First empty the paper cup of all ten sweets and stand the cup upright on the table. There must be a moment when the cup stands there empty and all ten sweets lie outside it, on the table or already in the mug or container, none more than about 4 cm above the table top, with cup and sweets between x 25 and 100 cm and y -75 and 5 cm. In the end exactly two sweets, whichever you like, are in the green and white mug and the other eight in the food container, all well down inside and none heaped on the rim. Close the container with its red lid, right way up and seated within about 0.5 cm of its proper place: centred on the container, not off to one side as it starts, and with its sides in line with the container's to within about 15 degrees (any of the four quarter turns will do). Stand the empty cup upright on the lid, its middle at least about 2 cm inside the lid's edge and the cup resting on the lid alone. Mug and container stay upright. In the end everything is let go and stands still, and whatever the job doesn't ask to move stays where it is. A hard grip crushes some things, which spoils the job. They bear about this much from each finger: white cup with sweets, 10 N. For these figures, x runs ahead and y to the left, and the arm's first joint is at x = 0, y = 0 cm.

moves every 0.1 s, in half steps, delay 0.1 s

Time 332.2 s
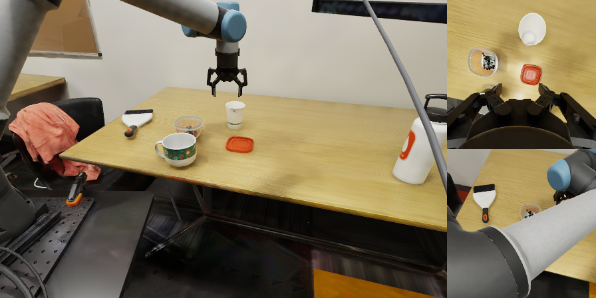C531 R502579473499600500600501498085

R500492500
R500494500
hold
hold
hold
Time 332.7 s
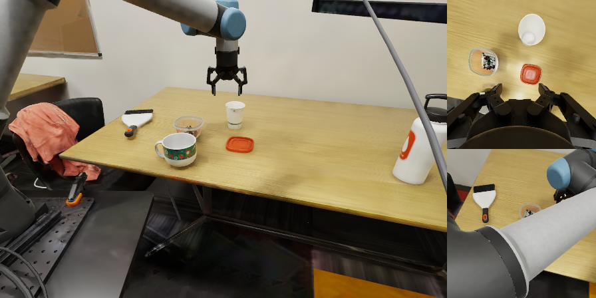C531 R502578473500600500600500498085

hold
hold
R500502500500500500460
R500502500500500500460
R500502500500500500460
hold
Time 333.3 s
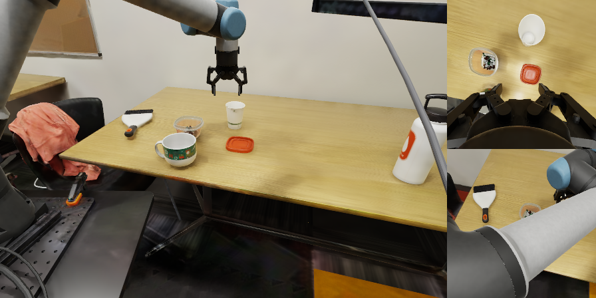C531 R502578473500600500600500498080

R500502500500500500460
R500502500500500500470
R500502500500500500485
R500502500500500500485
R500502500500500500490
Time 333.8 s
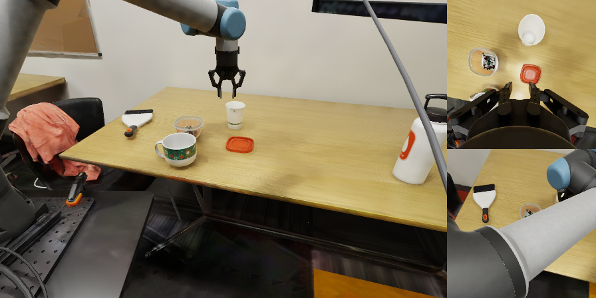C531 R502578473500600500600500498036

hold
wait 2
R477518508
R421560526
R344612539
R275652545
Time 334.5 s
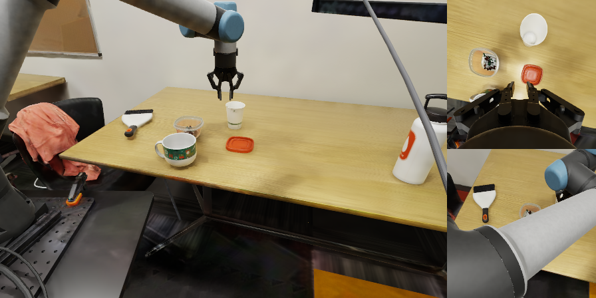C531 R499581475500600500600500498030

R303628534
R289628521
R323602508
R370570503
R414544500
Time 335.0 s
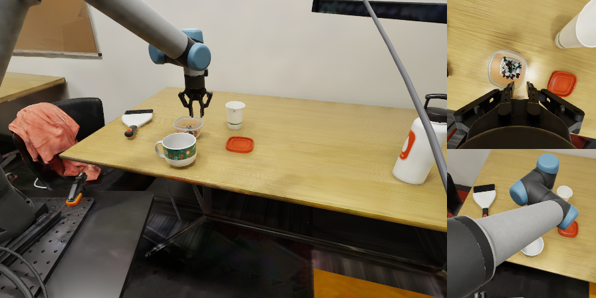C531 R470601479500600500600500498030

R453520500
R478506501
R491500500
R496496502
R498496501
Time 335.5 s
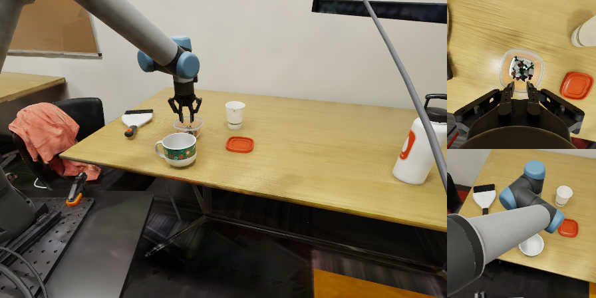C531 R462605479500600500600500498030

R501496502
hold
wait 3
R503502501499504503500
R500506504500514504500
R500512509498528508500
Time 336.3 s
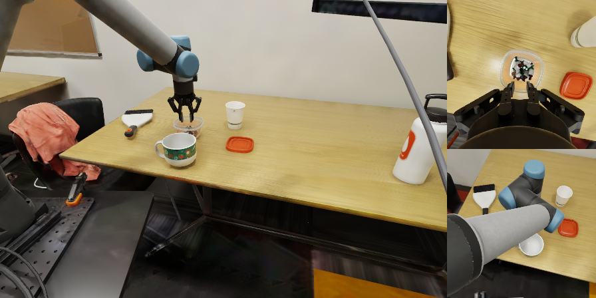C531 R462605479500600500600500498030

R499522516498546513500
R498530522495562516500
R496536527492578520500
R495540532490588524500
R495542532486594525500
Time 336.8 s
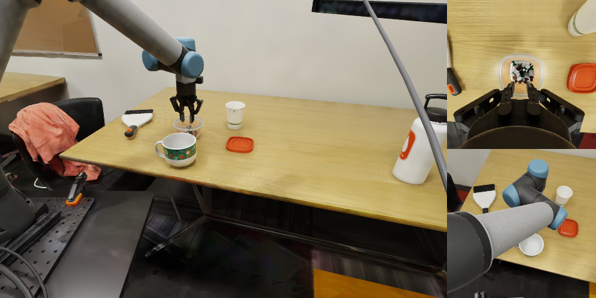C531 R462607482494600500596506473030

R493542533484596525500
R494540531484592525500
R494538528482584521500
R493532522484570517500
R495526516487554514500
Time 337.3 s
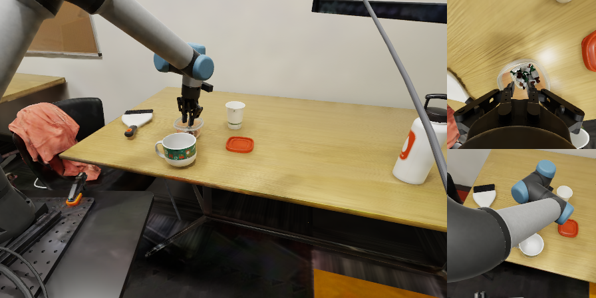C531 R461612487481598498572512432030

R496520509491534509500
R497516504495520507500
R498512501497510504500
R499510498499506503500
R499508498
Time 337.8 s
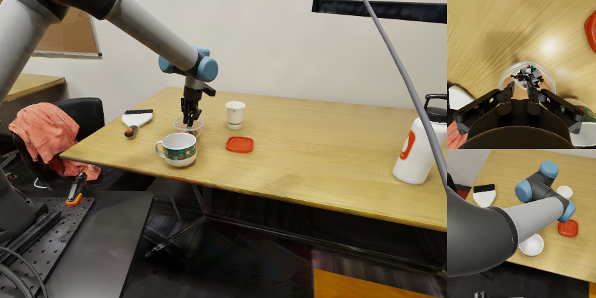C531 R460614489477597498558512419030

R499508498
R499506498
R499504498
hold
hold
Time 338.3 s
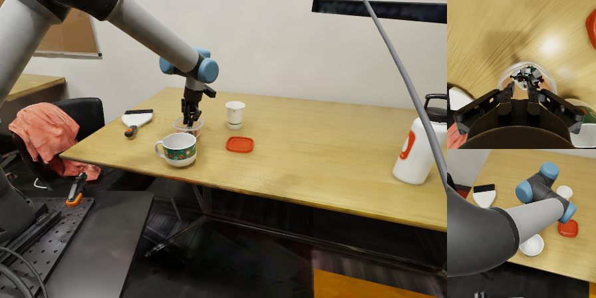C531 R460615489476597498556512418030

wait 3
R500500500500498500493
R500502500500498500493
R498504501500500500493
R498506501
R498508501
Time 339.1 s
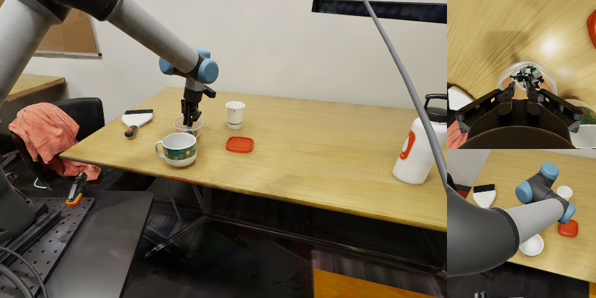C531 R460615489476597498557513419024

R498508501
R498510501
R496510500
R496510500
R496510500
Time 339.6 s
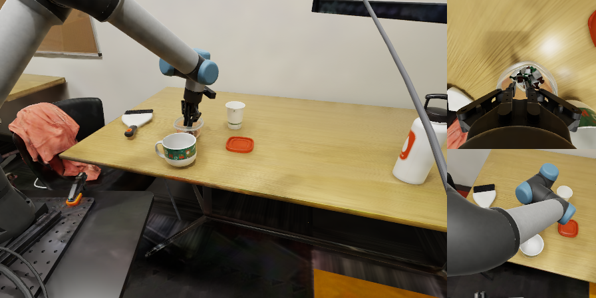C531 R460616489476597498557513419023

R496510500
R496510500
R496510500
R496510500
R496510500
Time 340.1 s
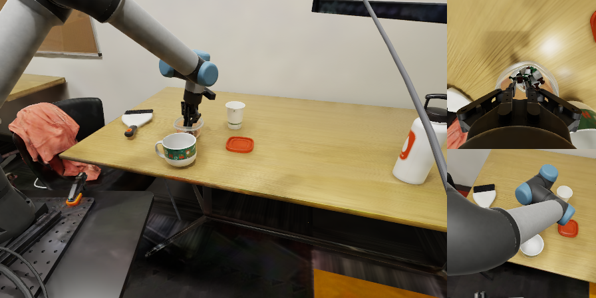C531 R460617489476597498557513419023

R494510501
R495510503
R495512503
R496512502
R496512500
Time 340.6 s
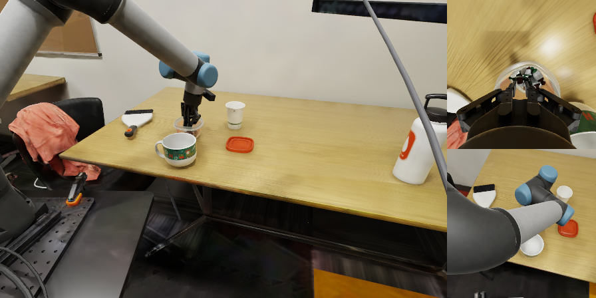C531 R460618489476597498557513419023

R496510500
R496510500
R496508500
R496506502
R496504502
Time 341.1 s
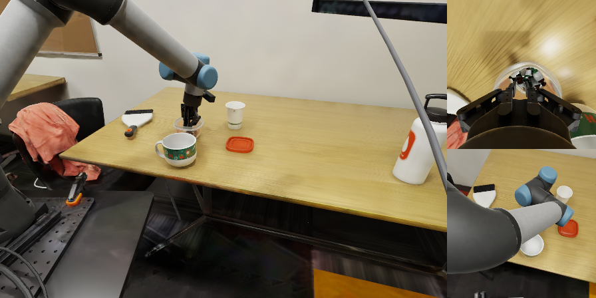C531 R460619489476597498557513419023

R496504502
R496502502
hold
R498500501500500500478
R500500500500500500478
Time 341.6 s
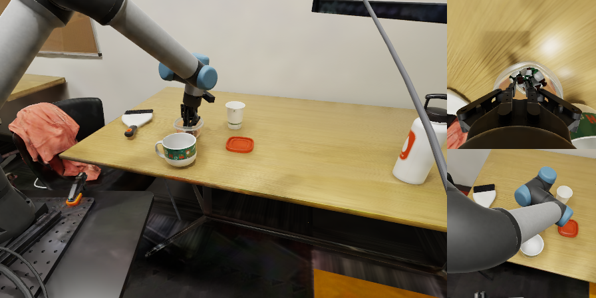C531 R459620489476597498557513419023

R500500500500498500478
hold
R500500500500500500485
R500500500500500500484
R504482500500500500484
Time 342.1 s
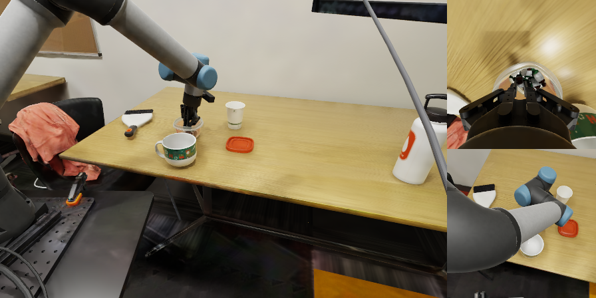C531 R459620489476597498557513419016

R509464500
R513448500
R517436502
R516444501
R514456501
R512470501
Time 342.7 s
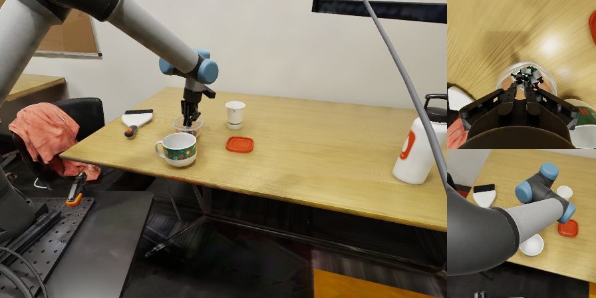C531 R460615489475597498557513419016

R509480500
R507484501
R507486501
R506488499
R504492500
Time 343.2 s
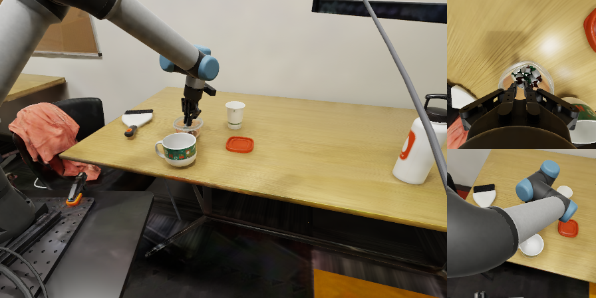C531 R461612489476597498557513419016

R504494498
R502498499
hold
hold
hold
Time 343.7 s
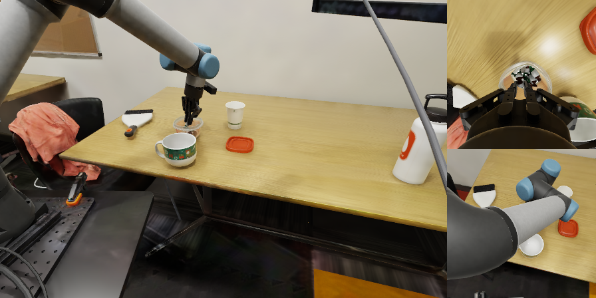C531 R461611489476597498557513419016

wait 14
R500488500500500491490
R501474502501498484490
R503452501502498470490
R504434500504498460490
R504410473505498459490
R501394447504498461490
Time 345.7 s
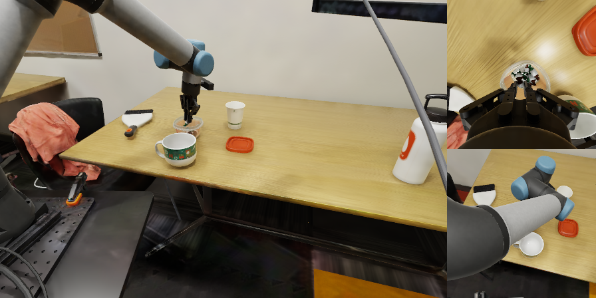C531 R461608489486599498559507419016

R501386416504498473490
R497384393502500483490
R496386378502500490490
R496386369
R496392369
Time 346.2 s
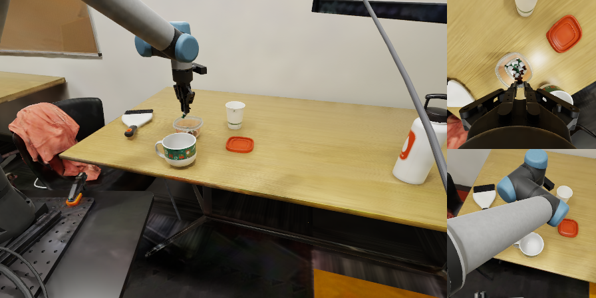C531 R461592477499600500560500420016

R495396371
R496410386
R497422400
R498444428
R498462454
